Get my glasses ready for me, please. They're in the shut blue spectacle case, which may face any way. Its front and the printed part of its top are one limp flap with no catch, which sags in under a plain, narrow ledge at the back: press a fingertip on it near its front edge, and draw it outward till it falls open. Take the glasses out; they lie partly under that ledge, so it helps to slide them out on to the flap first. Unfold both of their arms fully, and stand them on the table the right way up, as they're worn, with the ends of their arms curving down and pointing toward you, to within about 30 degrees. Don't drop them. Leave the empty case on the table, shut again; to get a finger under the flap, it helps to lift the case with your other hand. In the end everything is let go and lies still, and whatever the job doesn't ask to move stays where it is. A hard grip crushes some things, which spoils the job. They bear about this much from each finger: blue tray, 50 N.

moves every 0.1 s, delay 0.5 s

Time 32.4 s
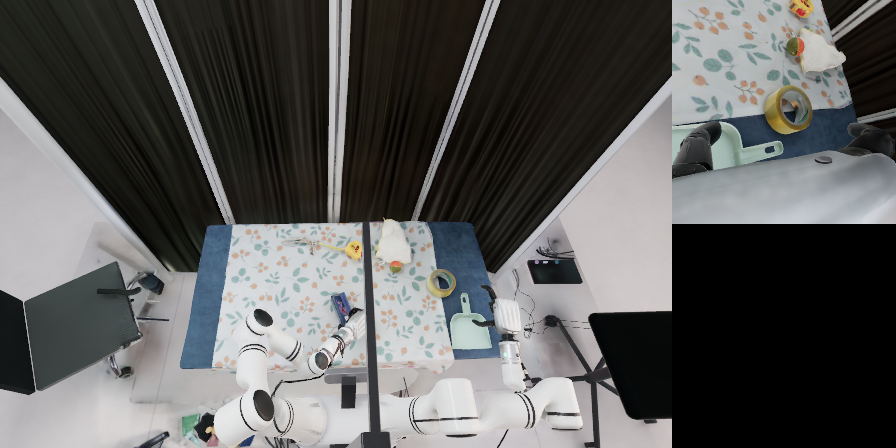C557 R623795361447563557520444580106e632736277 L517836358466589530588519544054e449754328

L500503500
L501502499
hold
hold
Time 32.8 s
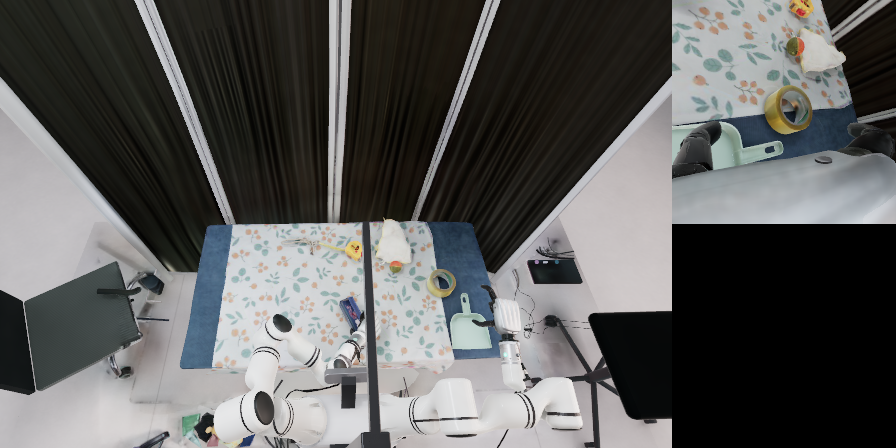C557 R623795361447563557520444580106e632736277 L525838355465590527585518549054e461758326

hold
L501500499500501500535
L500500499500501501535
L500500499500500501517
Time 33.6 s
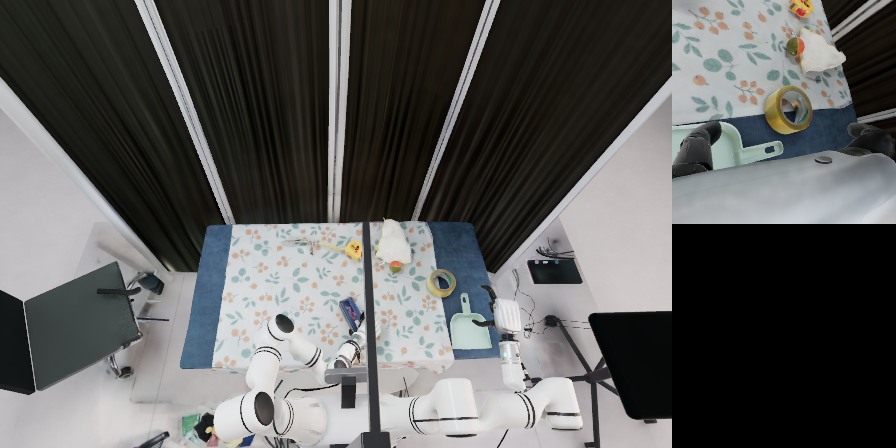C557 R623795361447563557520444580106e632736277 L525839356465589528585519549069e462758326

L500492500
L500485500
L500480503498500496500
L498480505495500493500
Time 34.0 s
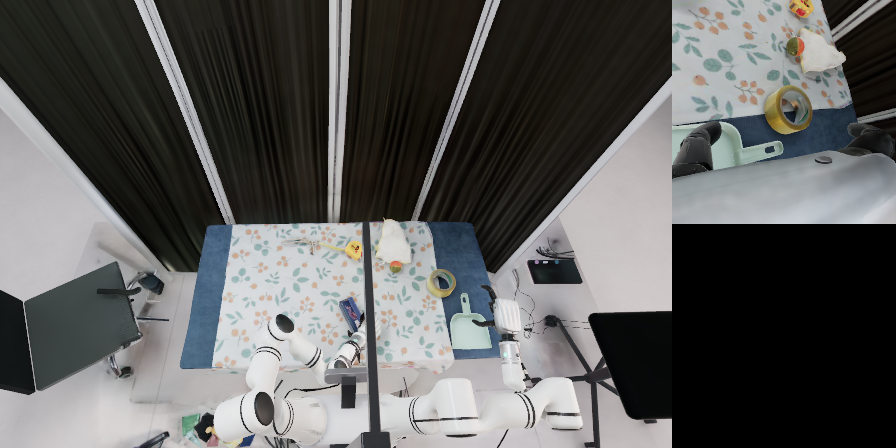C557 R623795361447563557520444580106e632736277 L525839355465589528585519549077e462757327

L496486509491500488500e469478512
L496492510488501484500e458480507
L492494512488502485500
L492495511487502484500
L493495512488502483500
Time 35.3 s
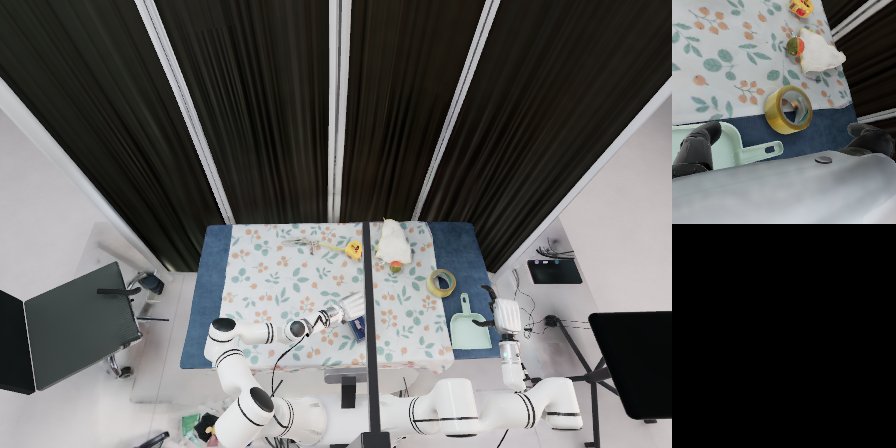C557 R623795361447563557520444580106e632736277 L521828363516598491589489544077e426754319

hold
hold
L506501502506500500500
L511503505512499499500
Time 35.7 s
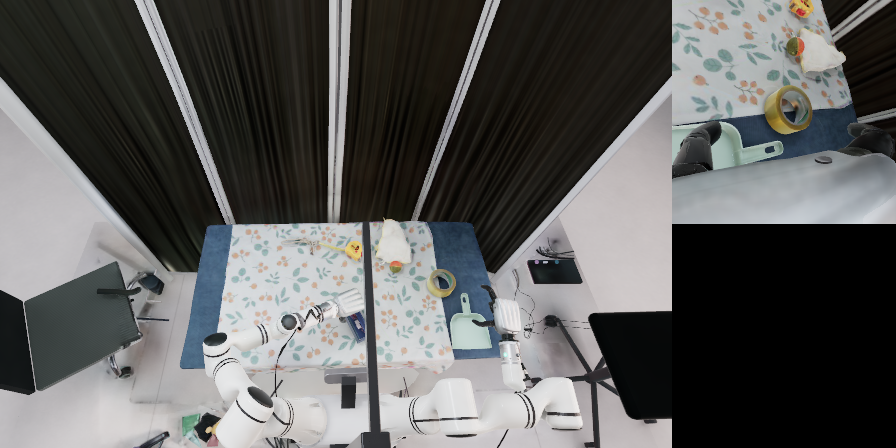C557 R623795361447563557520444580106e632736277 L521828363522597486588486545077e423760313

L514504504511498498500
L513505504509497498500
L507505502505498499500
L503505499
L500503500
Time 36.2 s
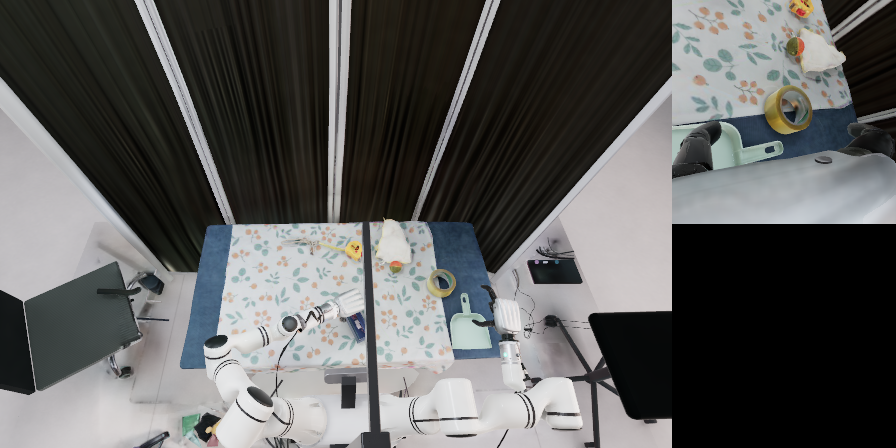C557 R623795361447563557520444580106e632736277 L522828364521597493589484543077e424763310

hold
hold
hold
L500501500
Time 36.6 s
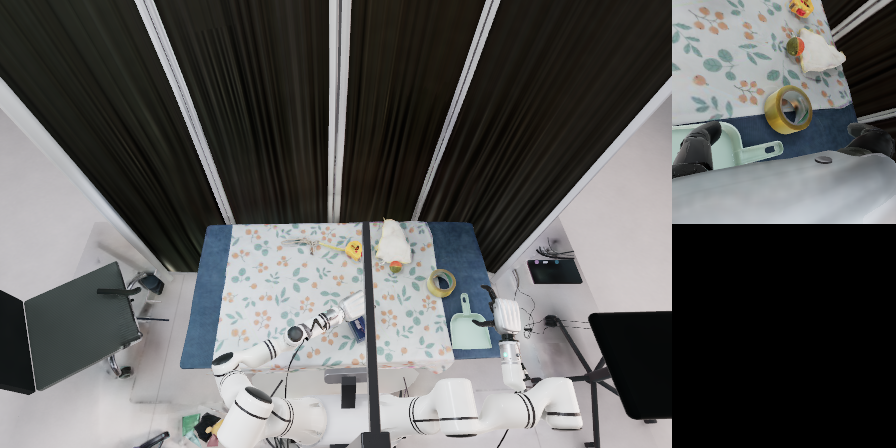C557 R623795361447563557520444580106e632736277 L526831366522597504587478543077e429773302

L500502500
L500503500
L500503500
L500504500
L500500500
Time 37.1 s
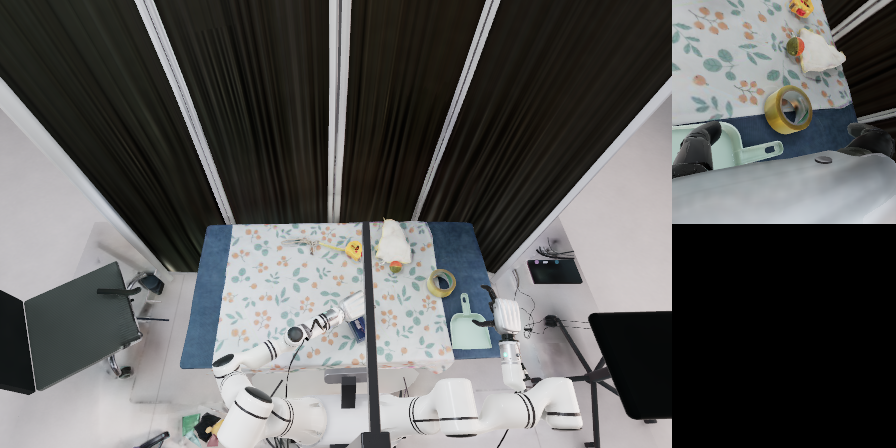C557 R623795361447563557520444580106e632736277 L526831366523597504587478543077e429774301

L500500500
hold
hold
hold
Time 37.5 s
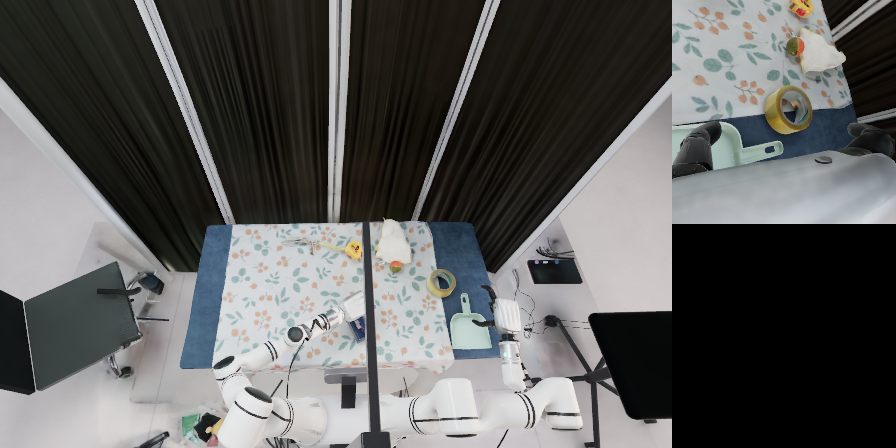C557 R623795361447563557520444580106e632736277 L526831366523597504587477543077e430775300

L497501498
L494501497500500499500
L491501496e496505487
L490503495
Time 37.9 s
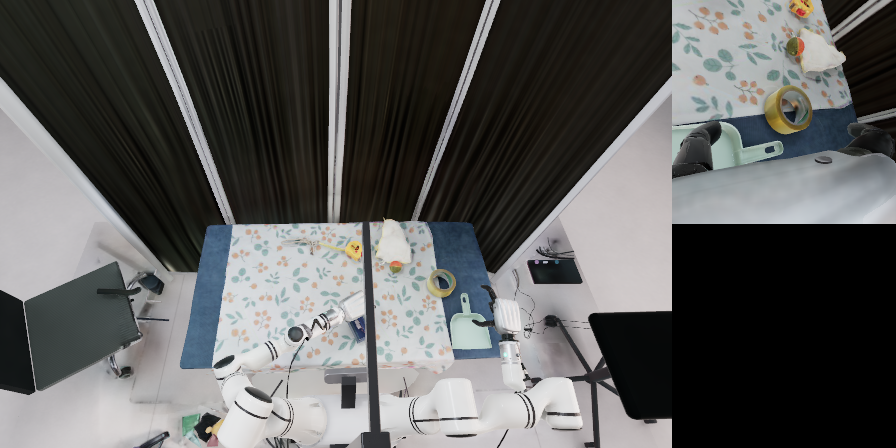C557 R623795361447563557520444580106e632736277 L526831366523597504587478543077e430775300

L489505495
L488507495
L488509495
L487511494
L484508492500500508500
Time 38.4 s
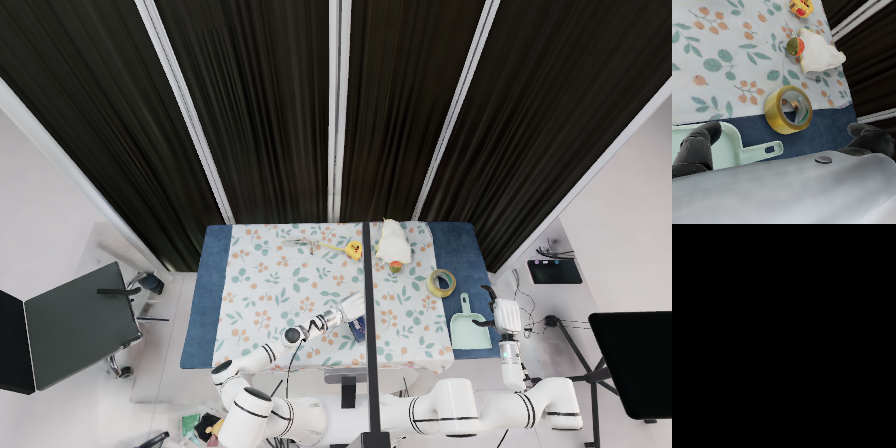C557 R623795361447563557520444580106e632736277 L524831365524597505587476543077e429776297

L482504490501500514500
L480497494503502514500
L477500496500500512500
L478503495499499507500
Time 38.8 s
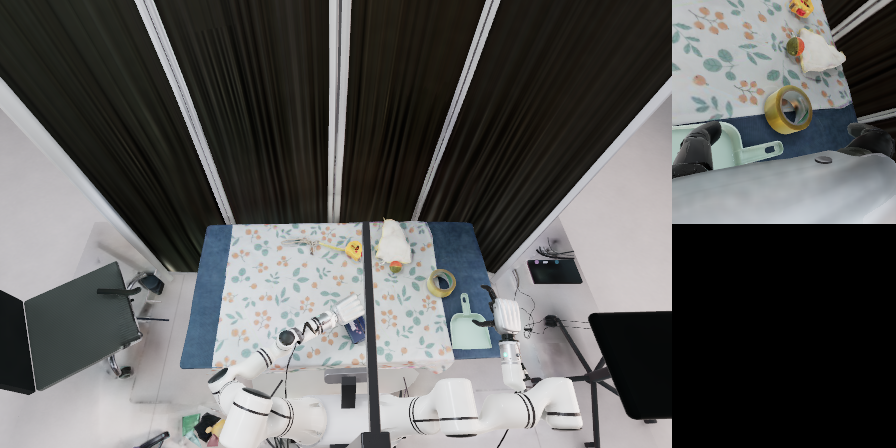C557 R623795361447563557520444580106e632736277 L519833363524597505587476543077e426774296

L478504492
L477504490e480506473
L478502490
L478502490
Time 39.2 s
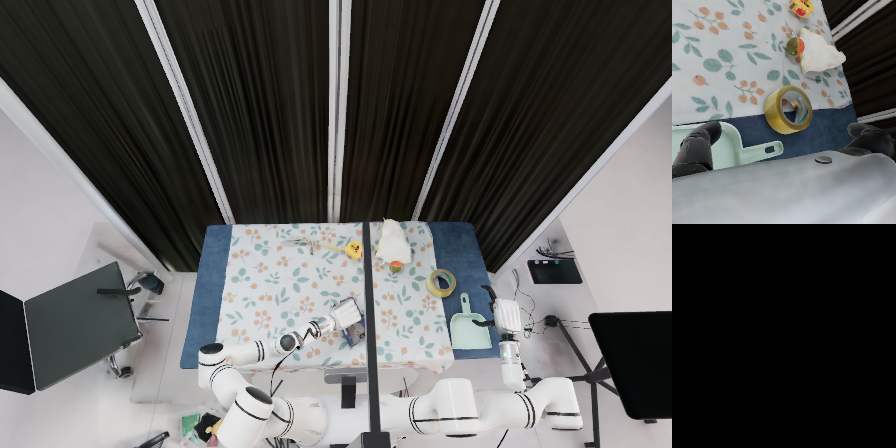C557 R623795361447563557520444580106e632736277 L513834359509600503590490543077e419763306

L477502490
L478504491
L478506491
L483502493500500496500
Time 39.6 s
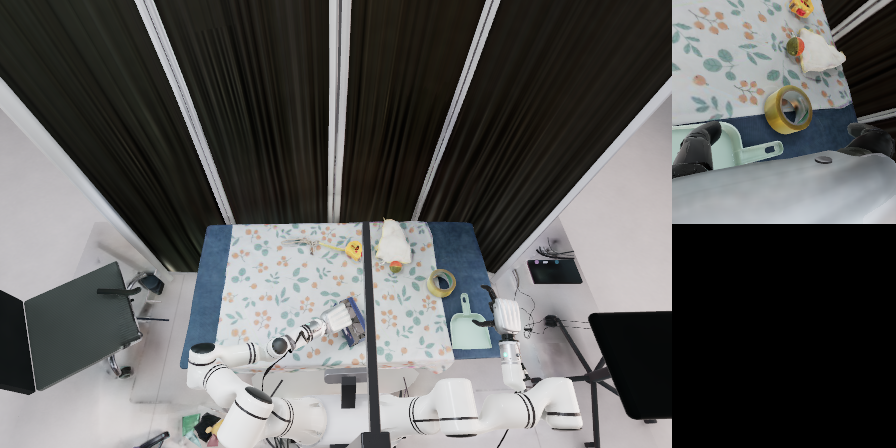C557 R623795361447563557520444580106e632736277 L504835355504600503590495543077e414759304

L489496494501500492500
L496488497501499486500e524530445
L502483498501499482500
L503488500500499488500
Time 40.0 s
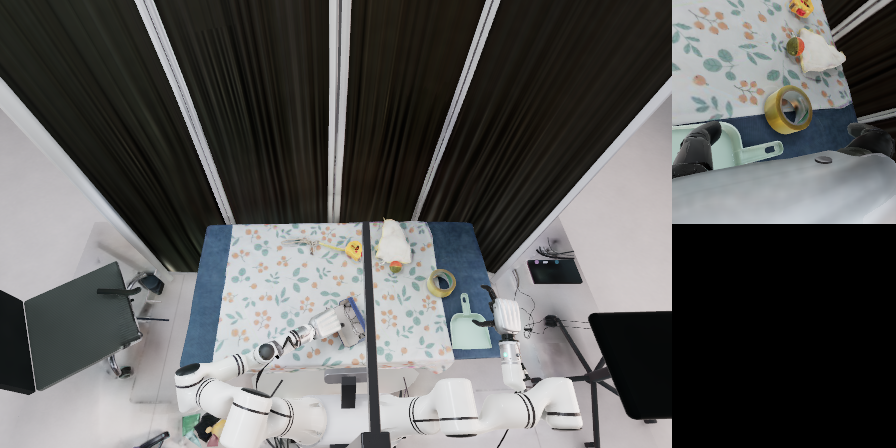C557 R623795361447563557520444580106e632736277 L495837351505600503590495543077e410762290

L502495499499499495500
hold
hold
hold
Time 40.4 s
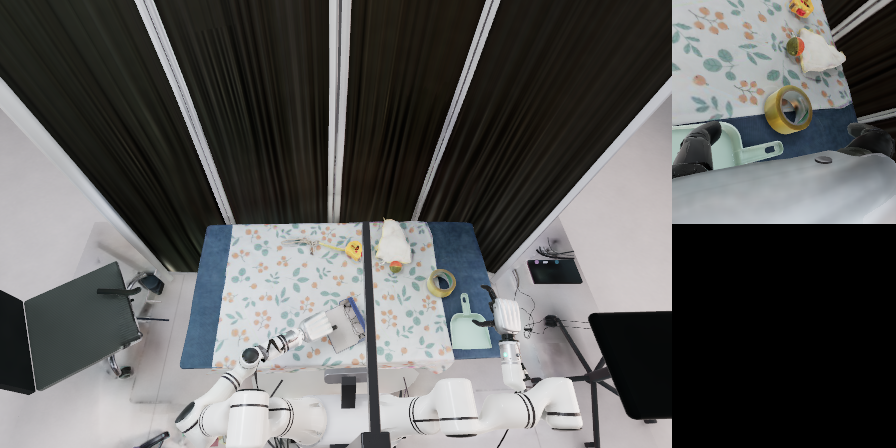C557 R623795361447563557520444580106e632736277 L491834349517598506589482542077e415772270

hold
hold
hold
L514502506503500496460
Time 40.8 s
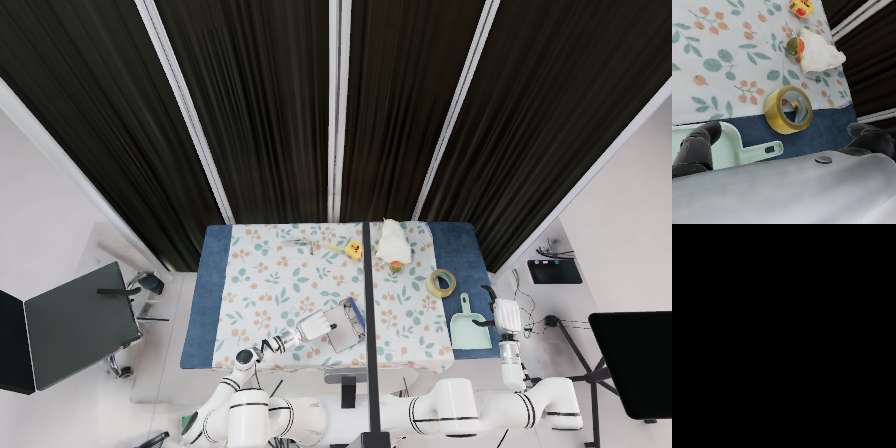C557 R623795361447563557520444580106e632736277 L491832349525597506587475543077e419775266

L528504511505500493460
L545505515506499487463
L554505519509499484481
L552505515506500485495e517506543
L541508511502500488500
L523511507500500493500
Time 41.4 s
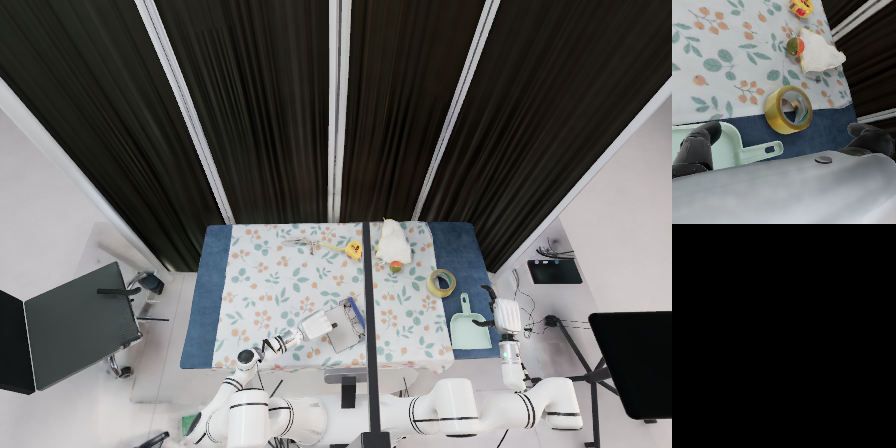C557 R623795361447563557520444580106e632736277 L496834351528595511586470542040e424778269

L512512502498500497500
L507510500
L506508499
L505506500
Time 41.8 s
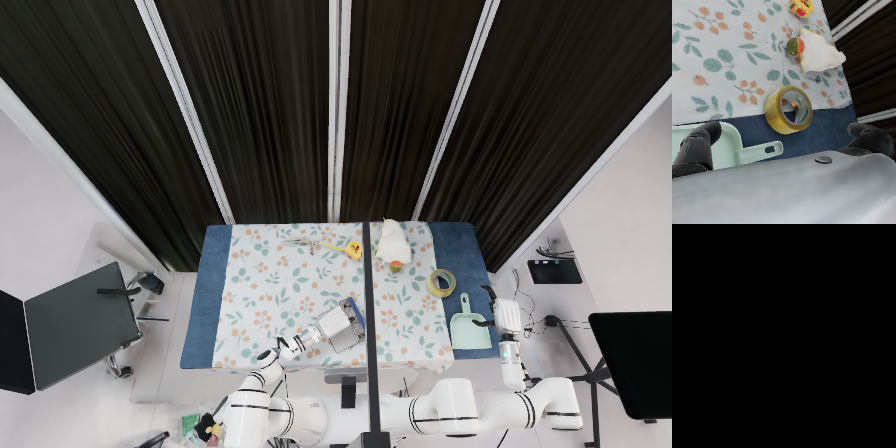C557 R623795361447563557520444580106e632736277 L513835359543587523579451537019e434783278

L504505500
L502505499
L500503498
L500502498
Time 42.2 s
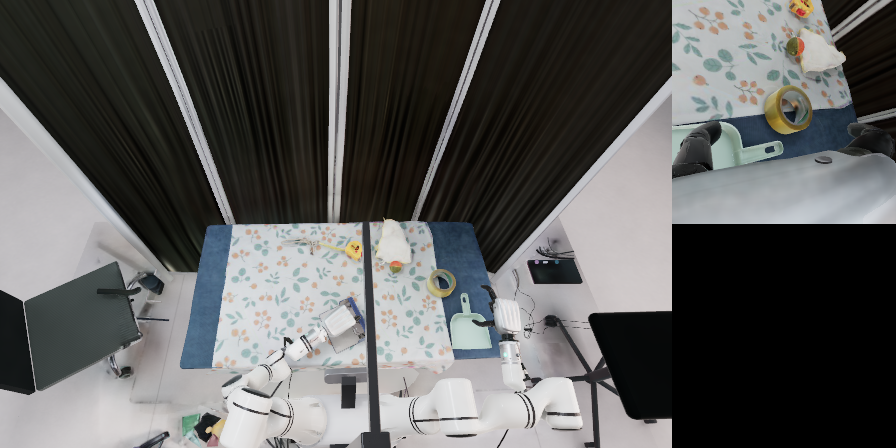C557 R623795361447563557520444580106e632736277 L518839361546585524577448538019e436782290

L500502499
L500502499
hold
hold
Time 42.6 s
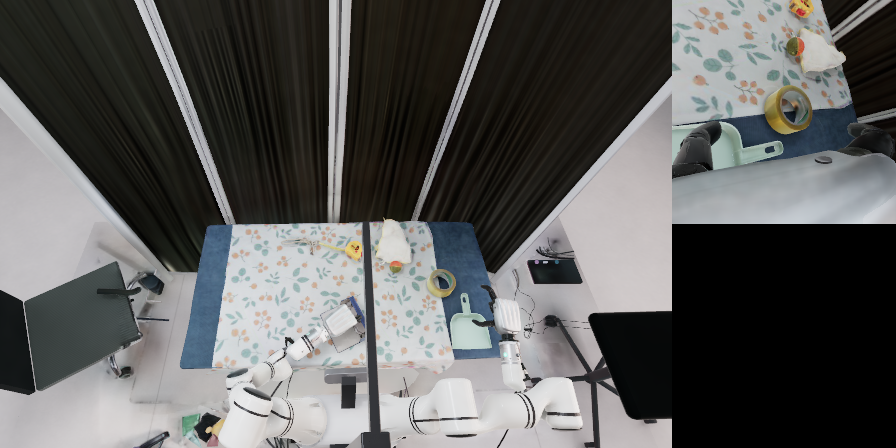C557 R623795361447563557520444580106e632736277 L519840361547585523576448538019e437781294

hold
hold
hold
hold
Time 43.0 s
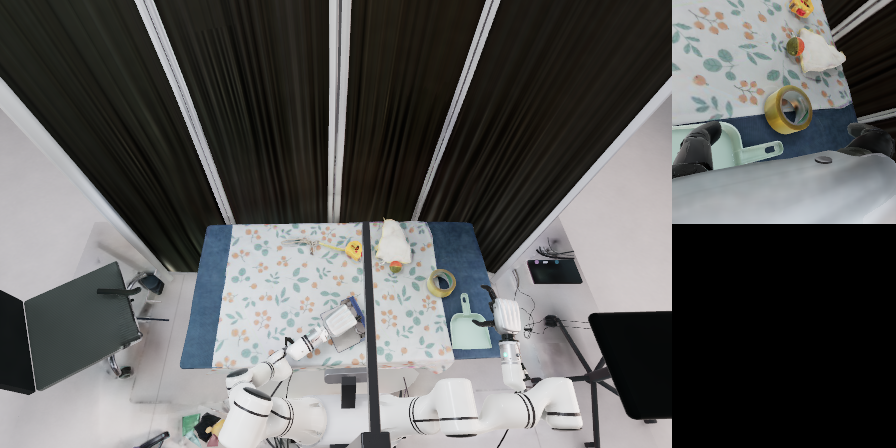C557 R623795361447563557520444580106e632736277 L519841361546586523577448537019e437781294

L500500500500501500482
L500500500500501500482
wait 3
L495497498
L490496496
L486499495
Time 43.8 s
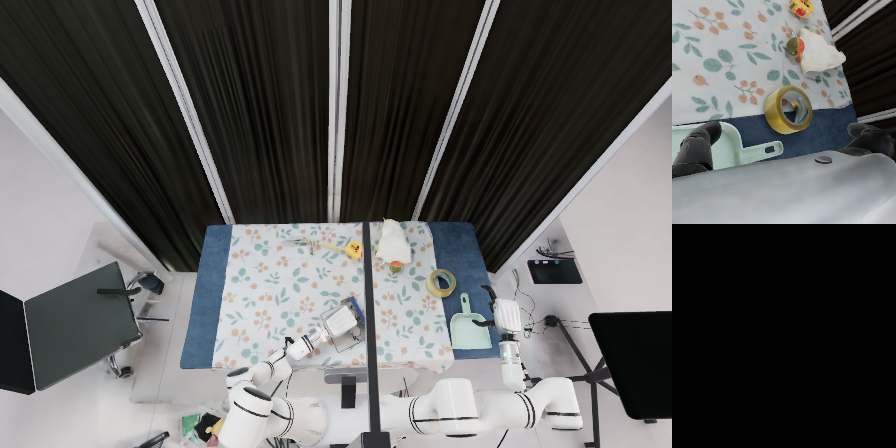C557 R623795361447563557520444580106e632736277 L519841361546586523577449537000e437781294

L486500495
L487501494
L487502494
L492502496
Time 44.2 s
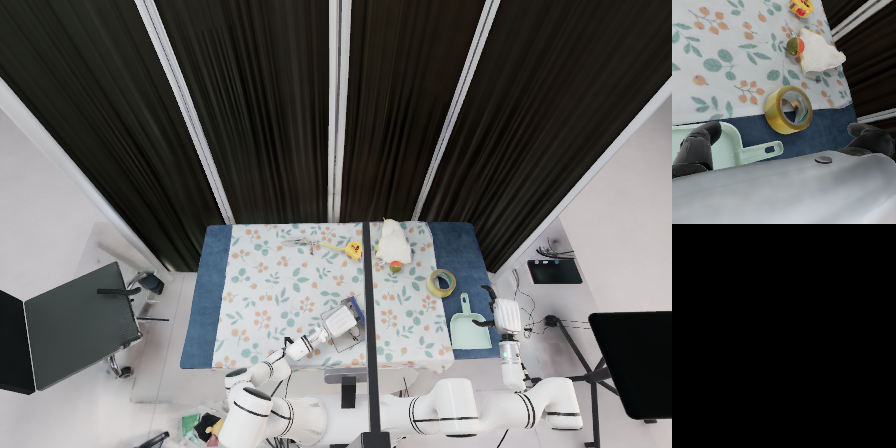C557 R623795361447563557520444580106e632736277 L518840360547585523577448537000e436780294

L497501499
hold
hold
L500501500499499500518
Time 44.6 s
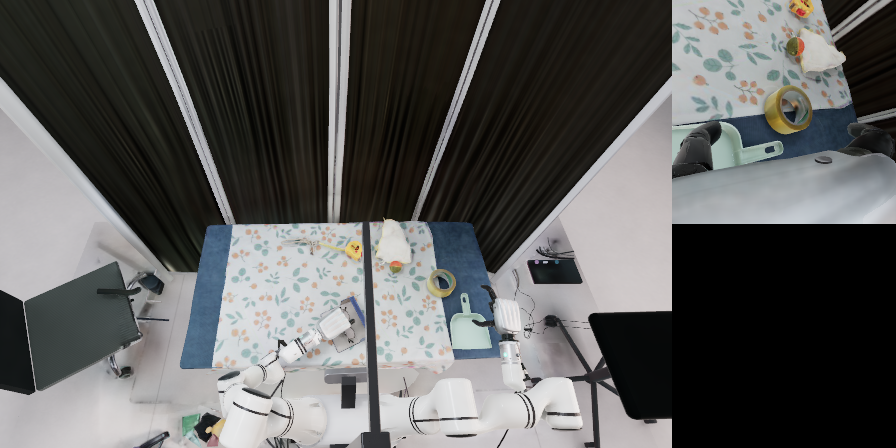C557 R623795361447563557520444580106e632736277 L512840358547585523577448537000e432780291

L501502500499499500518
L501503500499500500511
L502503501
L502501501
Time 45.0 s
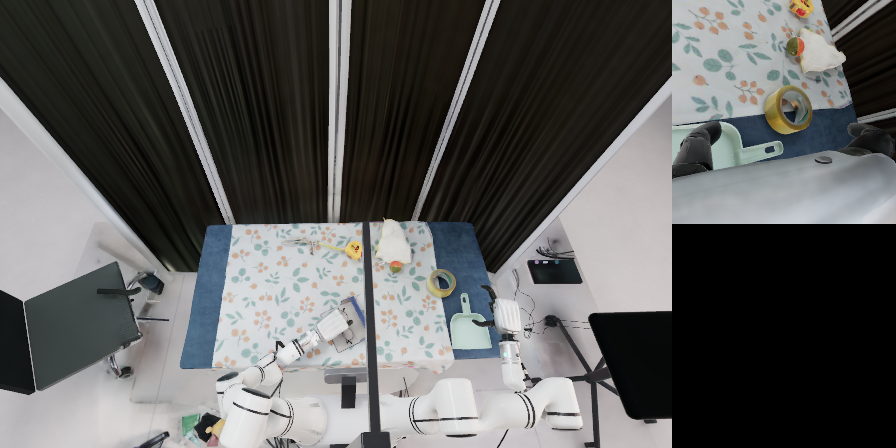C557 R623795361447563557520444580106e632736277 L511840357547586523577448537000e431779291

hold
hold
hold
L498499500500503500500
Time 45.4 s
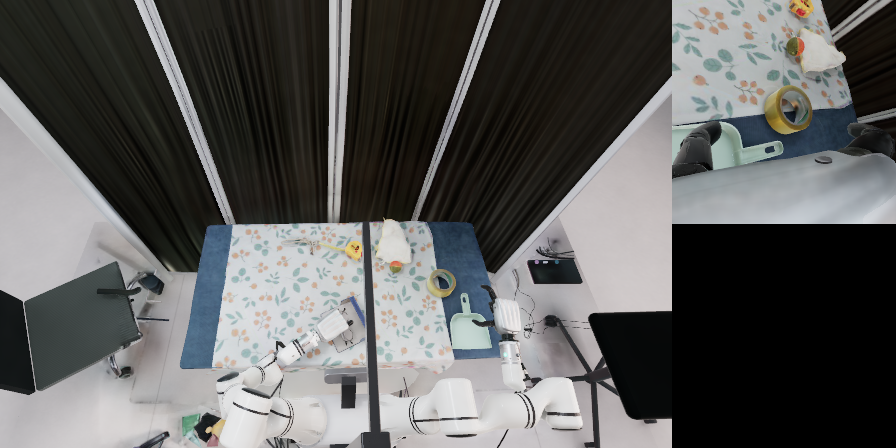C557 R623795361447563557520444580106e632736277 L511841357546586522577449537012e431780291

L496499499500506500500
L494500499501508501500
L495500498501508501500
L497500499501505500500
hold
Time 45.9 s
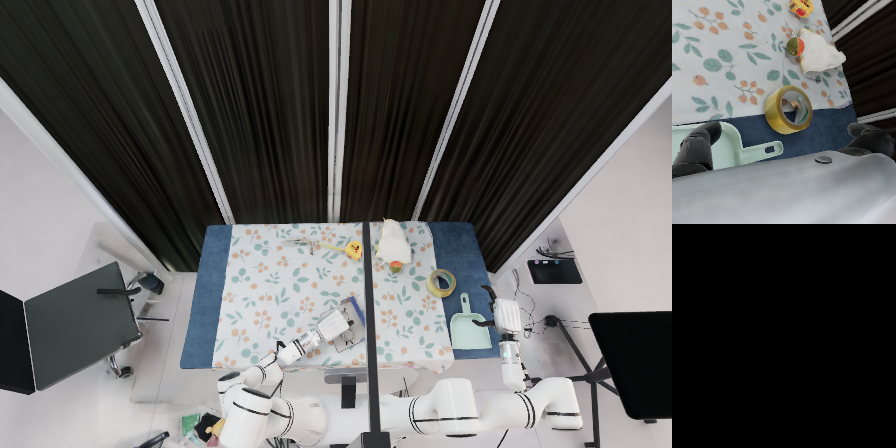C557 R623795361447563557520444580106e632736277 L512841357547586521577448537012e432779292

L501500498
hold
hold
hold
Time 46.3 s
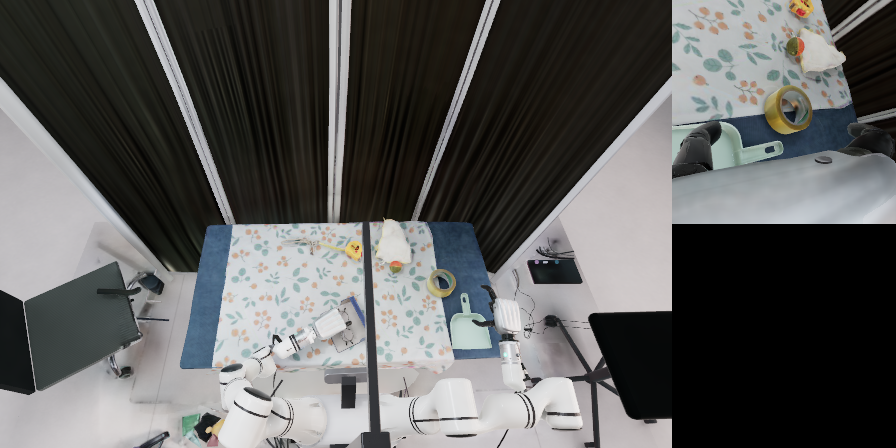C557 R623795361447563557520444580106e632736277 L510841357549586517581448529012e433778296

hold
L498502500501505501500
L497502499501511501500
L500499499501508500500
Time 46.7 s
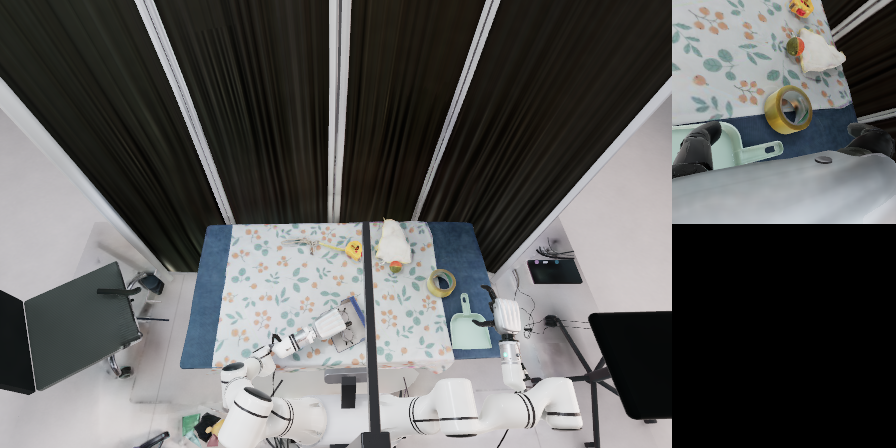C557 R623795361447563557520444580106e632736277 L510841357549585517580448528012e434778298

L503498499501503500500
L502498499
hold
hold
hold
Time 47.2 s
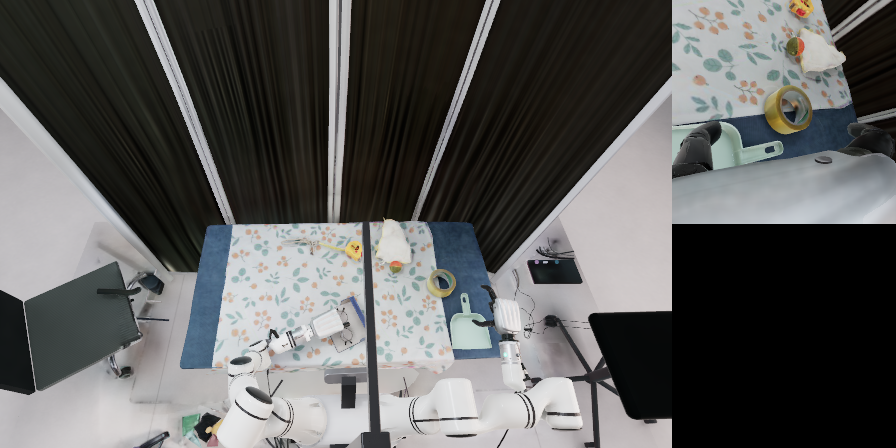C557 R623795361447563557520444580106e632736277 L509842357549586513583449522012e437777301

hold
L501499499500500500485
L501499500500500500485
hold
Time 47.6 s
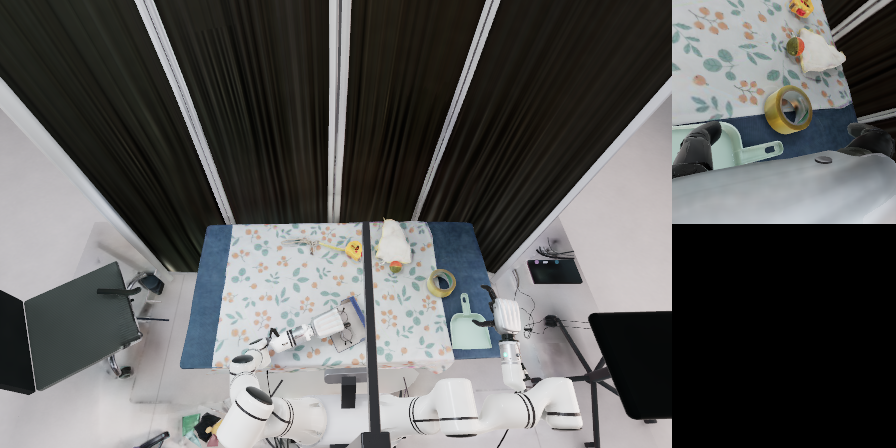C557 R623795361447563557520444580106e632736277 L509841356550586513584449520012e438777302

hold
L499494499
L498489498
L494489499
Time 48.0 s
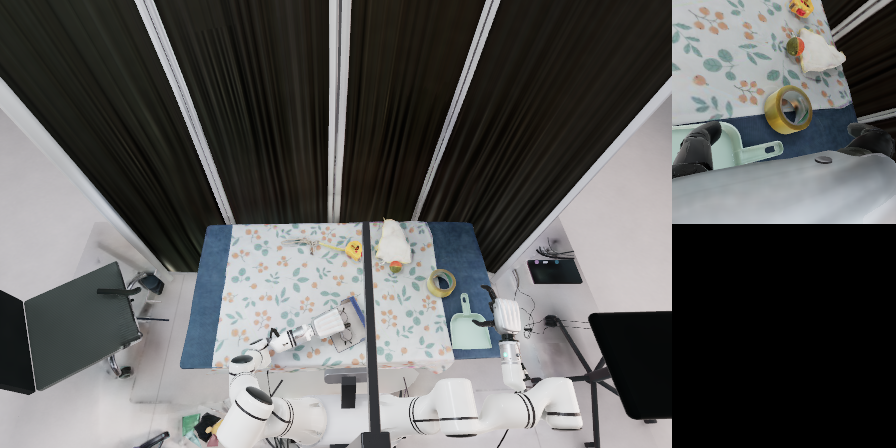C557 R623795361447563557520444580106e632736277 L509841356550586513583449520002e438777302

L494488499
L493486499
L493485498
L494492499
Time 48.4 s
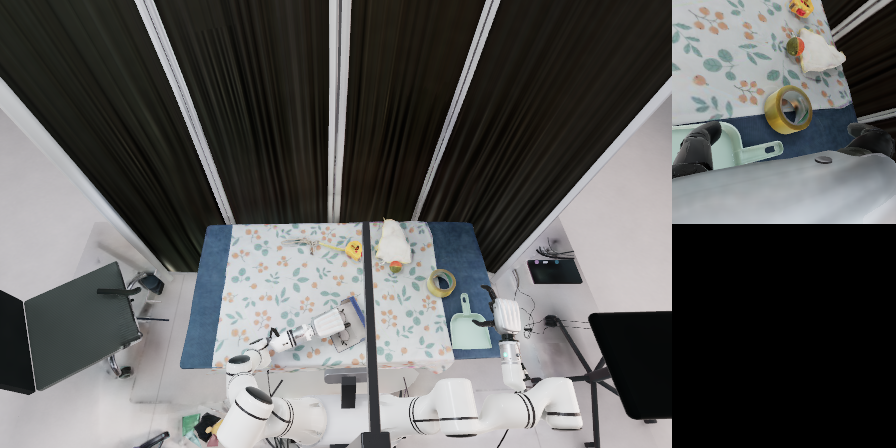C557 R623795361447563557520444580106e632736277 L509840356550586513583448520000e435776302

L497499500
hold
hold
hold
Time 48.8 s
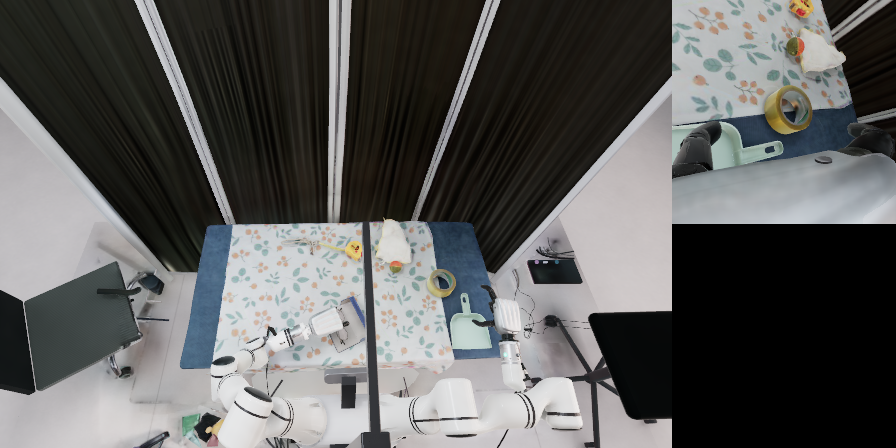C557 R623795361447563557520444580106e632736277 L508834355550586512583448520000e426773300

R484502500499495498477 L497494498496496504500
R468504501499491495477 L494488497493492507500
R449505502499485494493 L488485503490487510500
R439506502498482493500 L485487509487484513500
R434507502497481492500 L484489512486484514500
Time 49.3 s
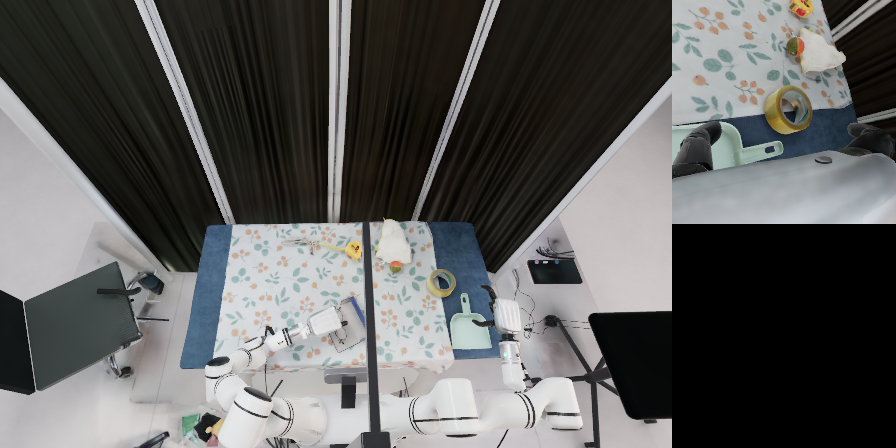C557 R623795361447563557520444580106e632736277 L507833355550586513583449520000e421770298

R435507501497481492500 L483491514487484514500
R435506501498481492500 L484492515487483514500
R435506501498481492500 L486491514486483513500
R435507501497481492500 L487491513486484512500
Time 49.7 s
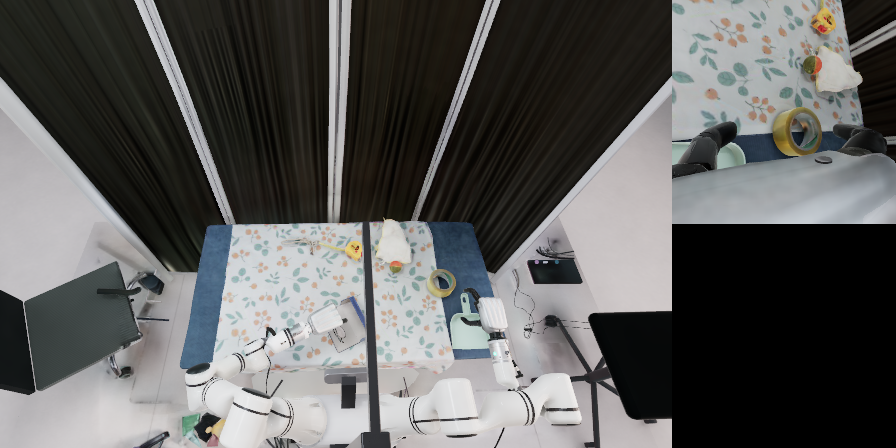C557 R608797361445568548503444583085e632735280 L504828355538592508584461537000e413766293

R435508501497481492500 L487491514487484513500
R434507501497481492500 L487491514488484514500
R434507501497482492500 L487490514488485514500e524485551
R435506502498482492500 L487490514487485514500e525474555
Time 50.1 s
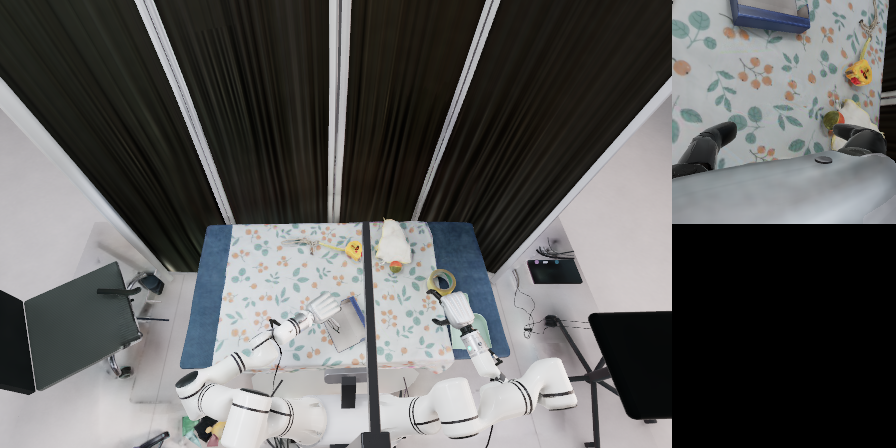C557 R581800361444577531474448581085e631734289 L497825361519598495577488562000e412766290

R434506501498481492500 L484491516488486515500
R434506501497481492500 L486491515487485514500
R433506501497481492500 L486491515487484514500
R441506504498486494500 L488491513489486512500
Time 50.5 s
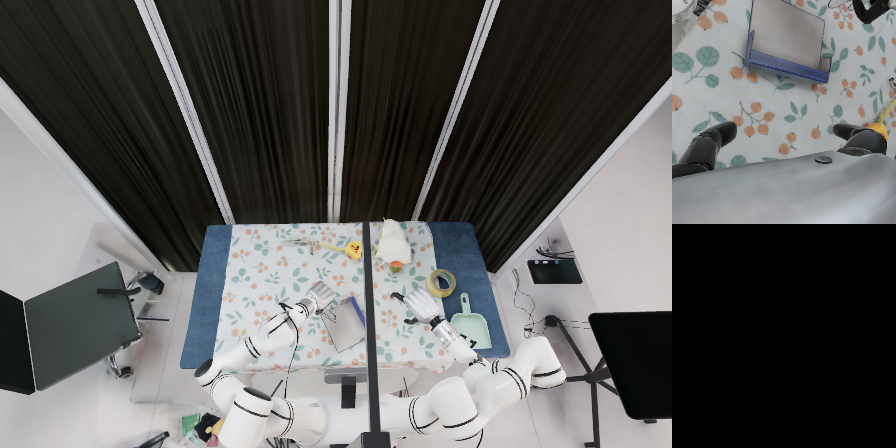C557 R554803360448585513446456572085e626732301 L491822366505597477559516579000e422768301

R449507508499491496500 L491492510490489510500
R456509511499496498500 L494494507493492507500
R459508512 L496496506495494505500
R470508509 L497498503497497502500
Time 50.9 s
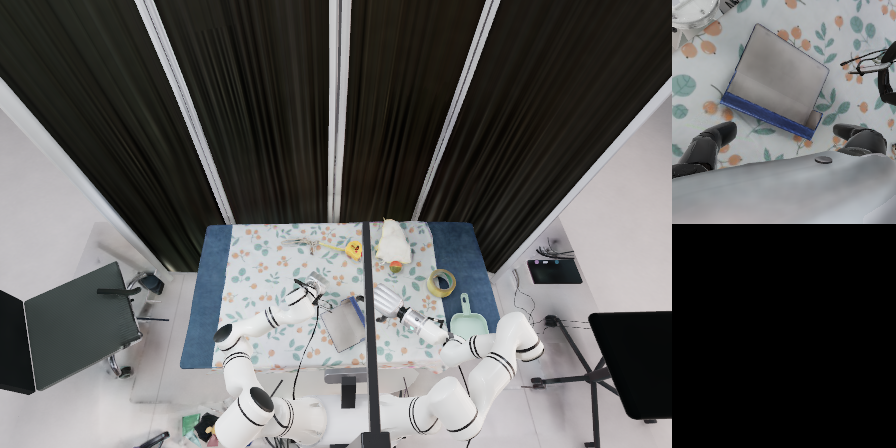C557 R528806360458591498424466556085e617732316 L485819372494590458535542584000e433758320

R479508507
R488508505
R493506502
R497503501
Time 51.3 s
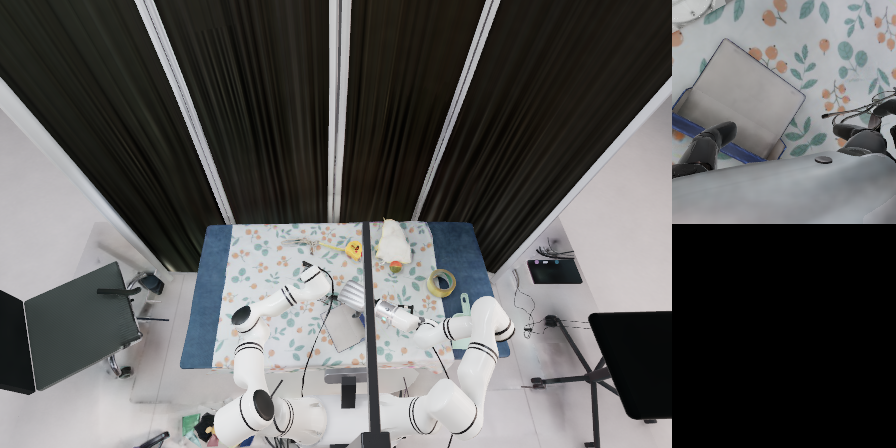C557 R508809363464593493417471548085e604734327 L481817376490583445516556581000e445750329

hold
hold
hold
R499499503500498499500
